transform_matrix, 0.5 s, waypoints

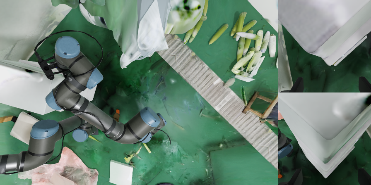R 475 184 812, -26 52 -81, 87 48 4, 87. L 309 627 808, 25 -23 -94, -84 -53 -9, 87. Camera 452 -213 1565, -10 0 -99, 1 -100 0
right matrix: -0.412 0.875 -0.255 0.475 0.703 0.483 0.521 0.184 0.579 0.035 -0.814 0.812; gripper: 0.087
left matrix: 0.478 -0.841 0.253 0.309 -0.813 -0.533 -0.234 0.627 0.332 -0.094 -0.939 0.808; gripper: 0.087

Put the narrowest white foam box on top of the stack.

right matrix: -0.414 0.876 -0.250 0.482 0.706 0.482 0.520 0.176 0.575 0.039 -0.817 0.812; gripper: 0.088
left matrix: 0.478 -0.840 0.257 0.299 -0.813 -0.534 -0.233 0.631 0.333 -0.098 -0.938 0.808; gripper: 0.088
